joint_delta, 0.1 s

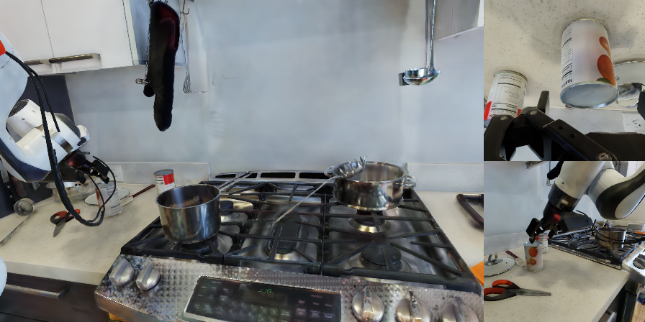R joints 16 -2 27 -134 -52 165 64, 438 -449 137, 25 -57 -79, 91 42 -2, 88. Camera -563 1 428, 61 -75 -26, -79 -61 -8

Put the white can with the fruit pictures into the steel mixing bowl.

R495584497564417496561499
